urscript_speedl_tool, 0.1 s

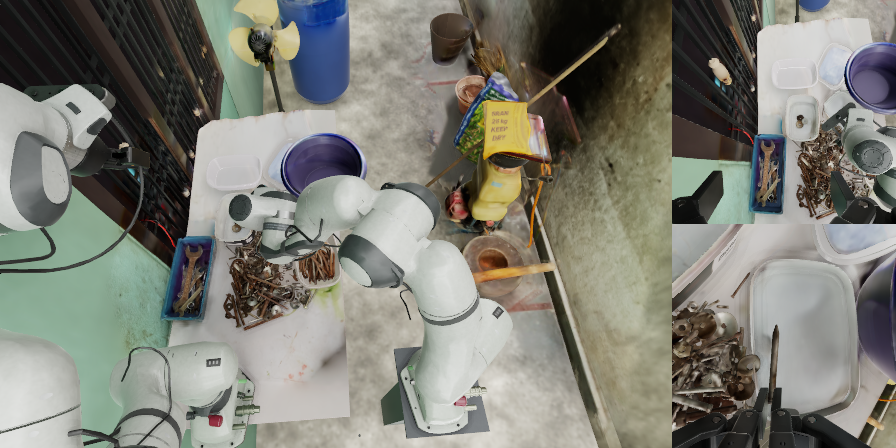R -197 1116 618, 17 91 37, 73 -37 57, 7. L -426 581 455, -3 89 45, 100 1 3, 88. Camera 1197, -2 87 49, 100 2 0

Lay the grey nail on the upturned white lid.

speedl(in_tool([-0.001, 0.052, 0.130, 0.00, 0.00, 0.00]), a=5) # right
rq_move(254) # right
speedl(in_tool([0.000, 0.000, 0.000, 0.00, 0.00, 0.00]), a=5) # left
rq_move(0) # left
